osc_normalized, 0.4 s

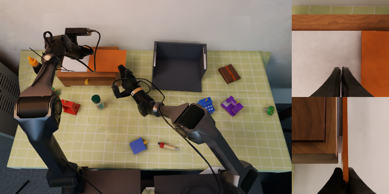R 459 147 111, 85 53 0, 0 0 100, 4. L 505 322 148, 45 0 -90, 1 -100 0, 0. Camera -13 19 861, 40 2 -91, 2 -100 -1

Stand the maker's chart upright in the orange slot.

[0.000, -0.001, 0.018, 0.001, 0.001, -0.007, 1.00, 0.000, 0.000, 0.000, 0.000, 0.000, 0.000, 1.00]
